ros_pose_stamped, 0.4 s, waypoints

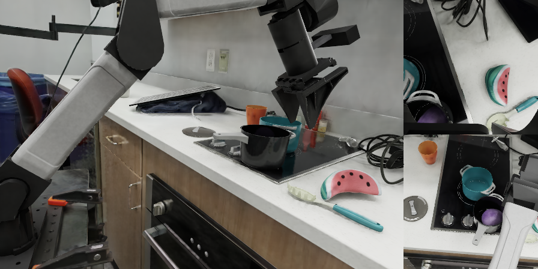R 510 -9 128, 54 -8 -84, -8 -100 5, 58. Camera 135 -426 234, 35 89 -28, 93 -35 7
pose: {position: {x: 0.5099, y: -0.0094, z: 0.1279}, orientation: {x: 0.959, y: -0.031, z: 0.280, w: 0.035}}
gripper: {position: 0.0575}

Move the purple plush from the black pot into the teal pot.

pose: {position: {x: 0.4913, y: 0.0672, z: 0.1432}, orientation: {x: 0.916, y: 0.300, z: 0.263, w: 0.027}}
gripper: {position: 0.0643}
